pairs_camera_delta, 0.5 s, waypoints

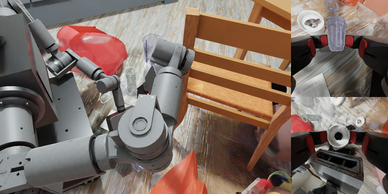R -2 63 985, -25 37 90, 29 91 -29, 59. L -70 343 1201, 19 94 28, -76 32 -57, 39. Camera 1179, 0 -65 -76

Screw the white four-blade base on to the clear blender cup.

R: position x=-1 y=-3 z=-1 rotation rx=+0.3 ry=-0.1 rz=+0.0 grip=-11 | L: position x=-2 y=-23 z=-30 grip=-10
